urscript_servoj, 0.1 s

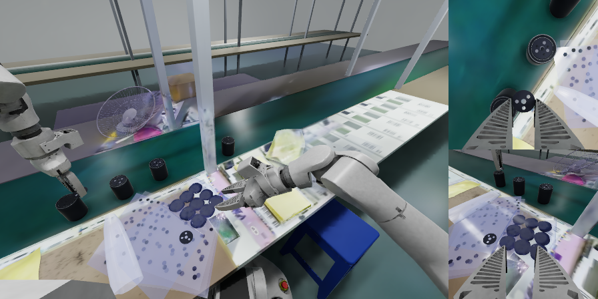R joints -65 -40 -24 -135 9 -60 49, 264 36 110, 22 70 -68, 95 -31 0, 58. L joints -60 70 154 -83 -63 59 -39, 290 543 127, 1 0 -100, -40 -91 0, 42. Base. Camera -114 25 627, 78 1 -62, 0 -100 -1
servoj([-1.1336, -0.6940, -0.4223, -2.3518, 0.1501, -1.0438, 0.8528]) # right
rq_move(133) # right
servoj([-1.0456, 1.2168, 2.6835, -1.4564, -1.1023, 1.0262, -0.6890]) # left
rq_move(166) # left
set_base([0.000, 0.000, 0.0000])

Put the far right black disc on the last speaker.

servoj([-1.1345, -0.6948, -0.4217, -2.3519, 0.1503, -1.0443, 0.8531]) # right
rq_move(130) # right
servoj([-1.0337, 1.2207, 2.7121, -1.3631, -1.0548, 0.9657, -0.7638]) # left
rq_move(174) # left
